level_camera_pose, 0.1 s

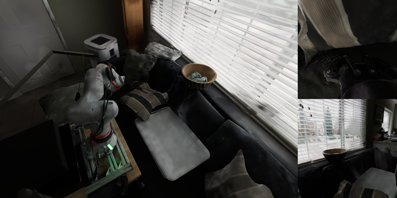R -243 1145 1184, 34 92 18, -80 39 -46, 48. Camera 1257, 0 73 68, 100 0 0
R439786546534592518420539454048

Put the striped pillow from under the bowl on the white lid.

R439790548536591521420542456048
